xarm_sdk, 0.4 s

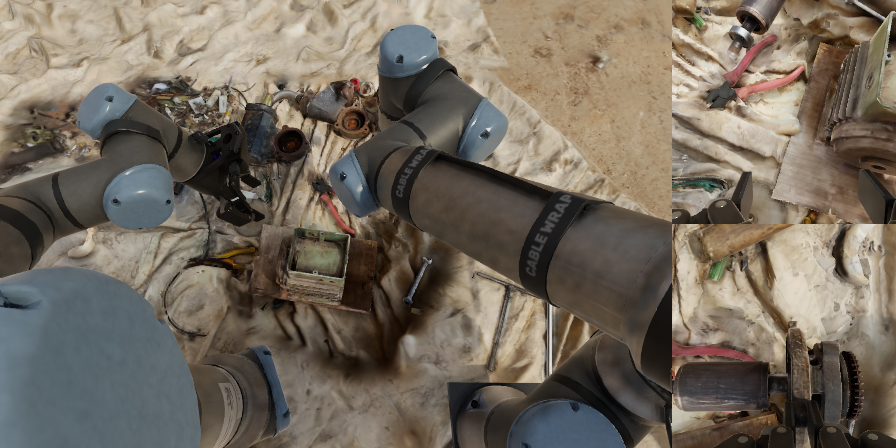R 451 -115 159, -6 -10 -99, -29 -95 11, 13. L 399 158 166, 0 -47 -88, -98 -18 9, 74. Camera 72 0 853, 38 1 -93, 1 -100 -1
right.set_servo_cartesian([451.0, -114.8, 159.5, 173.5, 1.6, -17.4])
right.set_gripper_position(122)
left.set_servo_cartesian([398.7, 158.3, 166.4, 174.1, -27.7, -76.9])
left.set_gripper_position(716)

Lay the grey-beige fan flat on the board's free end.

right.set_servo_cartesian([513.6, -65.9, 126.1, 163.4, 0.5, -28.4])
right.set_gripper_position(0)
left.set_servo_cartesian([409.9, 181.4, 138.0, 170.8, -15.6, -40.9])
left.set_gripper_position(847)
